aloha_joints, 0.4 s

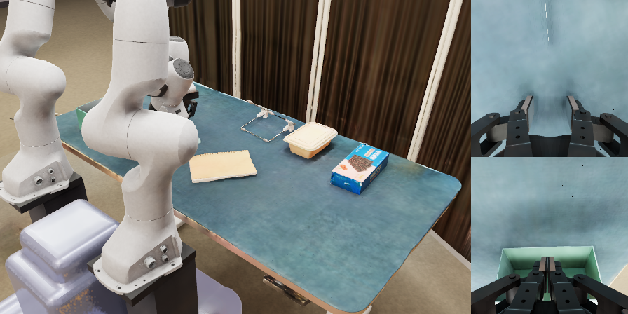R joints 24 16 25 -140 95 162 2, 328 153 87, 0 60 -80, -100 1 1, 1. L joints 14 26 -19 -134 21 157 44, 503 184 22, -1 0 -100, -93 36 0, 35. Camera -487 -933 807, 64 55 -53, 65 -76 0
[0.249, 0.449, -0.339, -2.338, 0.367, 2.737, 0.761, 0.41, 0.414, 0.274, 0.439, -2.437, 1.654, 2.834, 0.033, 0.02]

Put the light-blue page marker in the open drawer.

[0.202, 0.380, -0.379, -2.371, 0.333, 2.701, 0.688, 0.41, 0.385, 0.182, 0.408, -2.556, 1.552, 2.865, 0.202, 0.00]
